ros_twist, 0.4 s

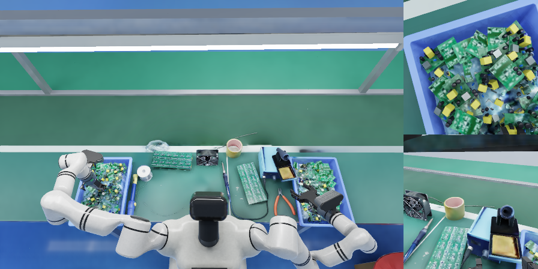R 237 -409 199, 75 33 -57, 41 -91 1, 62. L 264 522 114, 2 1 -100, -27 -96 -2, 14. Camera -149 9 1279, 53 2 -85, 1 -100 -1

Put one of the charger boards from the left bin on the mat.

right_twist: {linear: {x: 0.000, y: 0.000, z: 0.000}, angular: {x: 0.00, y: 0.00, z: 0.00}}
right_gripper: {position: 0.062}
left_twist: {linear: {x: 0.013, y: -0.134, z: 0.023}, angular: {x: 0.00, y: 0.00, z: 0.01}}
left_gripper: {position: 0.000}
